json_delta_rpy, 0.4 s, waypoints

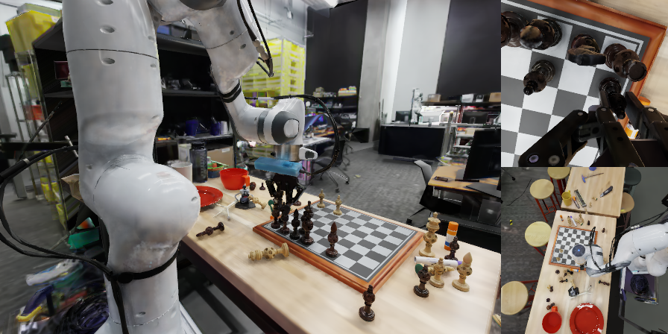R 465 93 71, -3 2 -100, -25 97 3, 20. Camera -97 -389 391, 64 73 -24, 75 -66 0

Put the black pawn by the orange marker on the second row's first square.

{"arm": {"position": {"x": -1.2, "y": -4.2, "z": -2.4}, "rotation": {"roll": -1.1, "pitch": -1.6, "yaw": 0.5}, "grip": 0.00}}
